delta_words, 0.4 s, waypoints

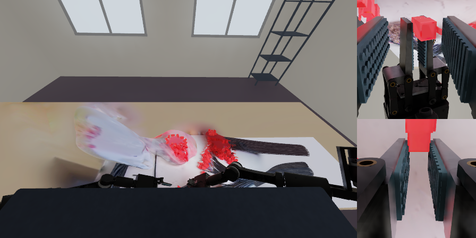R 42 829 185, -60 80 -1, 29 23 93, 13. L -44 799 184, 85 53 1, -1 0 100, 36. Base. Camera 893, 1 72 70, 100 -2 0

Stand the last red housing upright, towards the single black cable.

R left 3 up 4 near 1 tipaway 6 ccw 9 tipleft 5 close 4 L right 3 open 2 B500500500
